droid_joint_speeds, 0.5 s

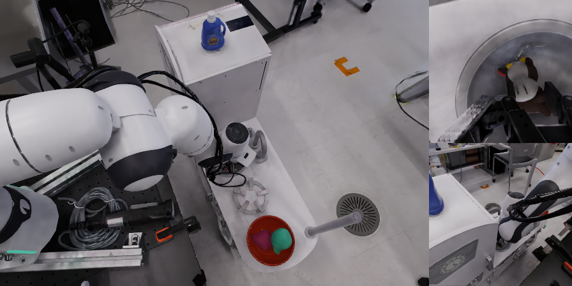R joints 3 94 8 -73 0 167 11, 563 128 -9, 0 14 -99, 15 98 14, 38. Camera 379 -239 1046, 14 39 -91, 94 -34 0

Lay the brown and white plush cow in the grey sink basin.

[0.00, 0.00, 0.00, -0.01, 0.00, 0.00, 0.00, 0.93]
